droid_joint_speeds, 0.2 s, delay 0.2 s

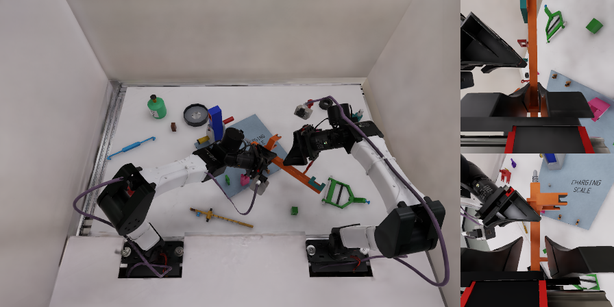R joints 10 75 67 -53 -49 -13, 241 -140 209, 17 80 -58, 65 -54 -54, 50. L joints -48 92 57 7 38 86, 258 -92 179, 1 -93 -37, -39 34 -85, 16. Camera -169 41 950, 50 1 -87, -1 -100 -1

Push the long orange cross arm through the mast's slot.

[0.08, 0.00, -0.09, 0.18, 0.05, 0.12, 0.47, 0.00, 0.00, 0.00, 0.00, 0.00, 0.00, 1.00]
